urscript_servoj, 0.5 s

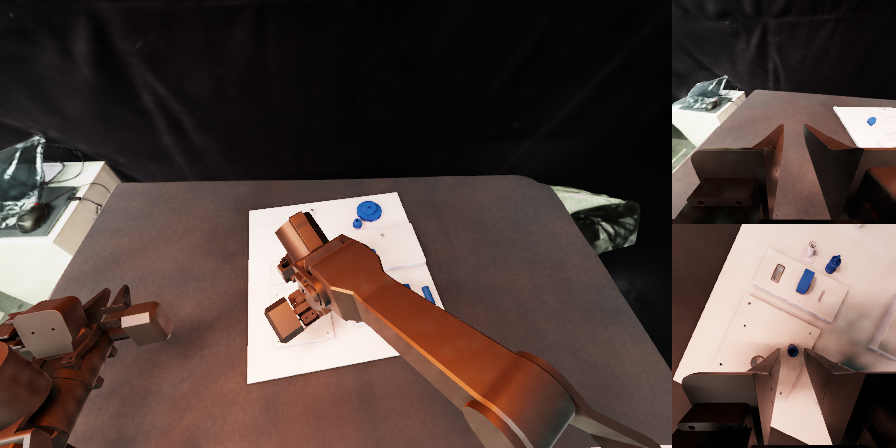R joints 35 114 83 -41 0 0, 362 5 42, 25 18 -95, 57 -82 0, 26. L joints 10 63 19 26 -1 0, 340 313 138, 93 18 -31, 19 -98 0, 23. Camera 164 -24 556, 59 -2 -81, -2 -100 1
servoj([0.6126, 1.9905, 1.4482, -0.7105, -0.0038, 0.0016]) # right
rq_move(178) # right
servoj([0.1763, 1.0995, 0.3256, 0.4597, -0.0094, 0.0037]) # left
rq_move(187) # left

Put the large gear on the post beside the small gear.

servoj([0.6125, 1.9767, 1.4872, -0.7633, -0.0038, 0.0016]) # right
rq_move(156) # right
